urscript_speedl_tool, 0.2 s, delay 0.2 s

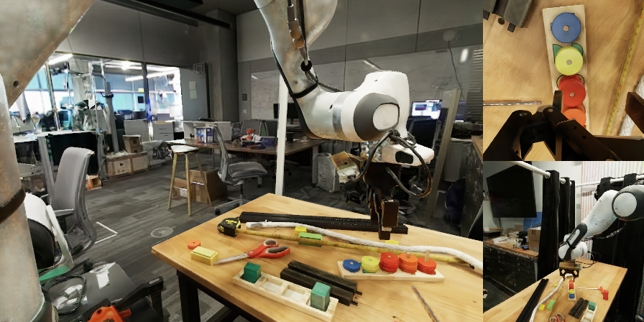R 310 286 564, 4 100 3, 19 -3 98, 62. Camera 387, 0 20 98, 100 2 0

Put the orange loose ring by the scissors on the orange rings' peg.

speedl(in_tool([0.131, 0.033, -0.005, -0.01, 0.03, -0.37]), a=5)
rq_move(60)
